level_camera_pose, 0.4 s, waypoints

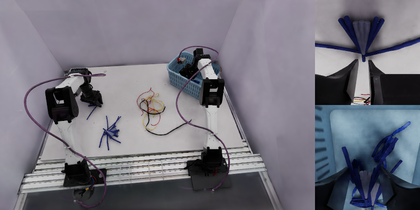R 189 823 770, -44 84 32, 61 1 79, 51. L -383 846 592, 0 100 -1, 20 1 98, 20. Camera 864, -1 82 57, 100 1 0
R547706443456584532561501579051 L404712398500600499520501598020

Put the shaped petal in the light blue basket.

R547706443456584532561502579047 L405712398500600499521501598021
